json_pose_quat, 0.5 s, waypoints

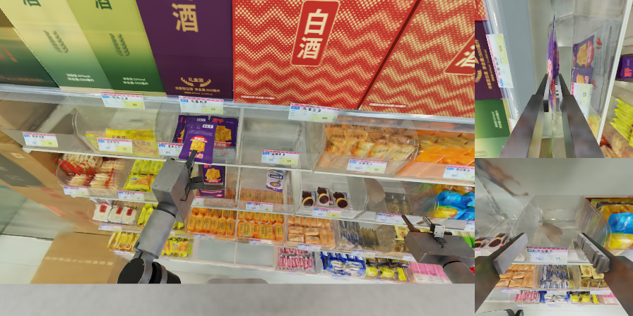R 357 -584 191, 92 -7 -38, -8 -100 0, 60. L 430 111 437, 97 -25 -6, -6 2 -100, 6. Base. Camera 84 2 904, 59 0 -81, 0 -100 0
{"right": {"position": [0.357, -0.584, 0.191], "rotation": [0.021, 0.829, -0.036, 0.558], "gripper": 0.060}, "left": {"position": [0.430, 0.111, 0.437], "rotation": [0.421, -0.447, 0.575, -0.541], "gripper": 0.006}, "base": [0.000, 0.000, 0.000]}

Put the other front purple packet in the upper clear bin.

{"right": {"rotation": [0.022, 0.832, -0.035, 0.553], "gripper": 0.059}, "left": {"position": [0.526, 0.102, 0.426], "rotation": [0.384, -0.528, 0.604, -0.457], "gripper": 0.000}, "base": [0.000, 0.000, -0.001]}
